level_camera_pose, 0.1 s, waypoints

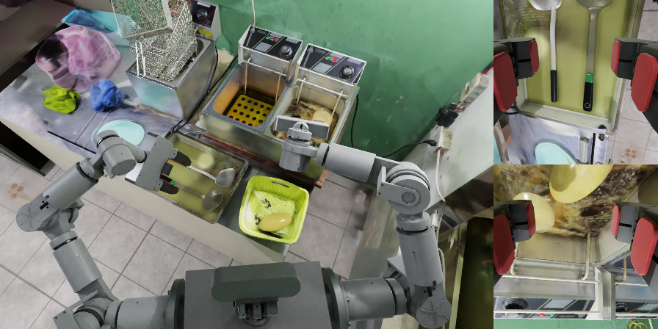R 216 963 709, 19 75 64, -97 3 25, 106. L -296 1048 508, 18 96 23, -44 29 -85, 106. Camera 1239, -1 88 47, 100 2 0
R554741427519575564403503525106 L426762377518596523456529415106

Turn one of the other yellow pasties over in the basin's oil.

R553742426519576562404500529106
